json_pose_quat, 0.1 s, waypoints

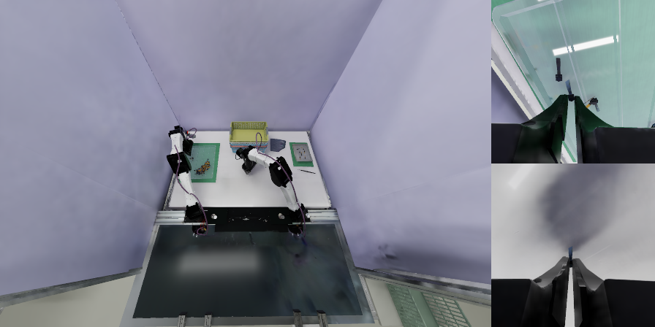R 314 -5 31, 10 -13 -99, -64 -77 4, 6. L 487 466 33, 20 -5 -98, -20 -98 1, 7. Camera -169 17 954, 52 -1 -85, -1 -100 1
{"right": {"position": [0.314, -0.005, 0.031], "rotation": [0.045, 0.937, -0.338, 0.072], "gripper": 0.006}, "left": {"position": [0.487, 0.466, 0.033], "rotation": [0.016, 0.989, -0.102, 0.104], "gripper": 0.007}}

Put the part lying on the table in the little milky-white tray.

{"right": {"position": [0.316, -0.005, 0.037], "rotation": [0.040, 0.936, -0.341, 0.073], "gripper": 0.002}, "left": {"position": [0.489, 0.465, 0.040], "rotation": [0.010, 0.988, -0.107, 0.113], "gripper": 0.000}}
